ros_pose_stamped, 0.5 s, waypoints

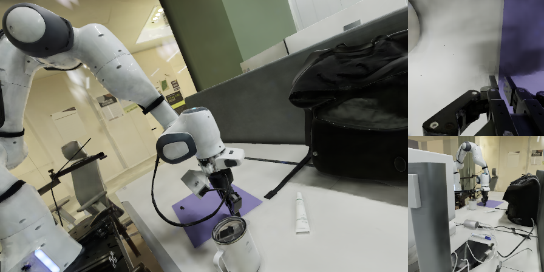R 471 -201 30, 0 5 -100, 20 98 5, 16. Camera 197 -704 415, 48 85 -21, 76 -52 -38
pose: {position: {x: 0.4713, y: -0.2006, z: 0.0295}, orientation: {x: -0.102, y: -0.994, z: -0.023, w: 0.004}}
gripper: {position: 0.0163}

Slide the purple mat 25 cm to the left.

pose: {position: {x: 0.4736, y: -0.1982, z: 0.0197}, orientation: {x: -0.105, y: -0.994, z: -0.023, w: 0.003}}
gripper: {position: 0.0164}
